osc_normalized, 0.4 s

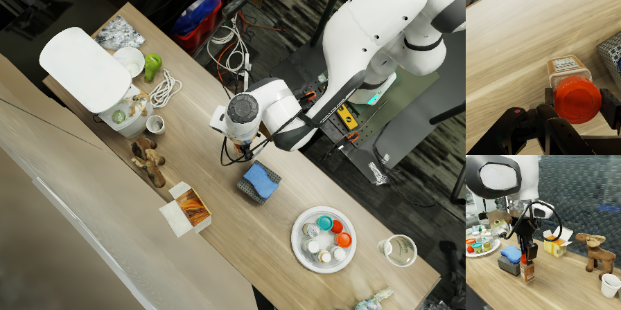R 508 -70 132, -2 2 -100, 32 95 1, 43. Camera 677 96 1165, -12 -15 -98, -78 62 0

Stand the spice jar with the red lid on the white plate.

[-0.022, 0.400, 0.260, 0.007, 0.000, 0.229, 0.92]
